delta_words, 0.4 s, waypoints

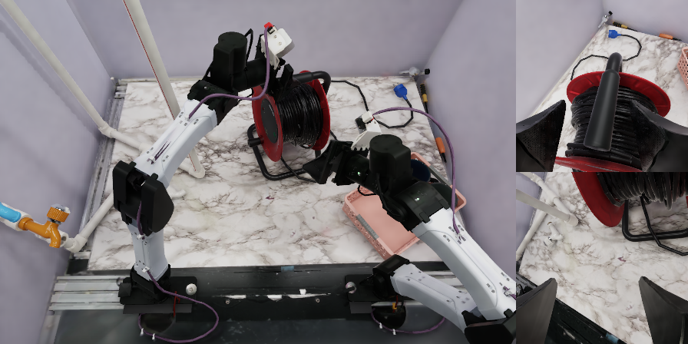R 156 692 402, -57 41 71, 79 52 32, 86. L 79 601 612, 84 14 52, 50 12 -86, 68. Camera 958, 1 88 48, 100 -1 0

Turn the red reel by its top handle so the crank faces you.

R right 0 L left 1 up 13 away 7 tipaway 2 cw 1 open 1
